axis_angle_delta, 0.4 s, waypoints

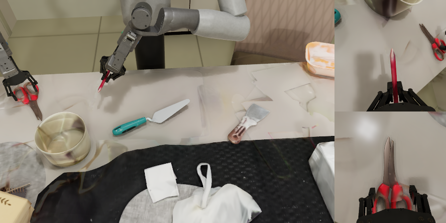R 262 -443 53, 28 18 -94, 55 -84 0, 64. L 260 -154 99, 18 -58 -80, -25 -81 53, 9. Camera 965 24 771, -63 3 -78, 6 100 -1

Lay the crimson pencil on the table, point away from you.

right position: -0.1 0.1 -0.1; rotation: -0.05 -0.53 -0.85 0.9; gripper: 6.4
left position: -1.7 -2.3 -6.6; rotation: 0.82 0.27 0.50 22.3; gripper: 0.3
